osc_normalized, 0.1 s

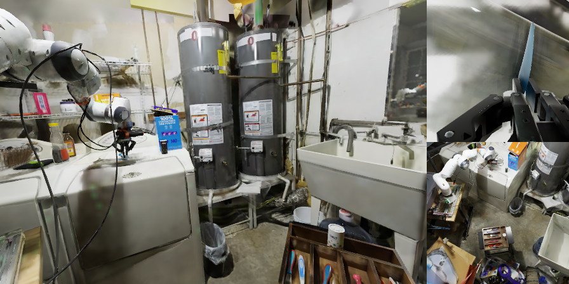R 492 633 25, 0 24 -97, -100 -1 0, 9. Camera 180 -468 244, 68 71 -17, 71 -70 -6

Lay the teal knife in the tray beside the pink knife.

[-0.010, -0.013, 0.067, 0.000, 0.000, 0.000, 0.99]
